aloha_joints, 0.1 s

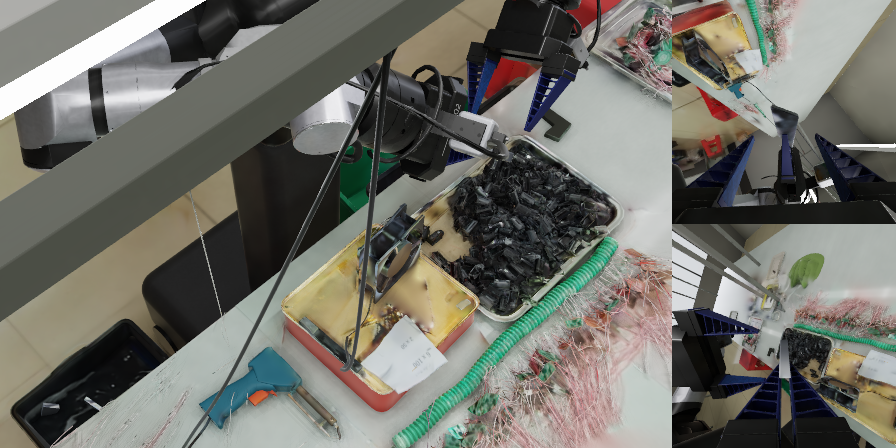R joints 49 -128 -82 -125 46 -37 128, 349 -37 433, 33 71 -63, 33 -71 -63, 12. L joints -60 56 -6 -130 92 82 -66, 342 15 441, 32 -71 -63, 89 0 46, 92. Camera 717 -630 1227, -42 40 -82, 69 72 0
[-1.054, 0.979, -0.112, -2.263, 1.614, 1.426, -1.158, 0.89, 0.861, -2.226, -1.436, -2.189, 0.807, -0.645, 2.237, 0.11]

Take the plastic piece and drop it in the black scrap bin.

[-1.052, 0.993, -0.086, -2.265, 1.632, 1.433, -1.158, 0.90, 0.861, -2.226, -1.436, -2.189, 0.807, -0.645, 2.237, 0.00]
